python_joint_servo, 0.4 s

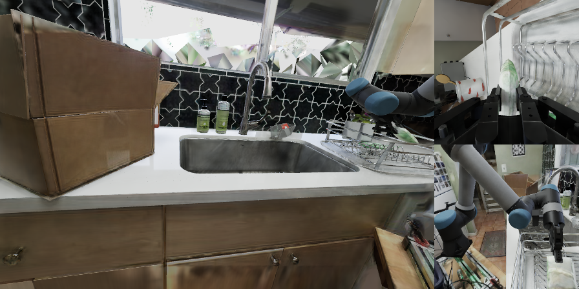R joints -192 -65 116 -155 -147 163, 532 -186 405, -4 -85 -53, 3 53 -85, 18. Camera -173 650 511, 94 -7 -33, -4 -99 10
arm.servo_j([-3.348, -1.143, 2.016, -2.697, -2.566, 2.847])
arm.gripper.move(0.018)

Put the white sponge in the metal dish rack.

arm.servo_j([-3.361, -1.044, 2.037, -2.837, -2.562, 2.823])
arm.gripper.move(0.000)
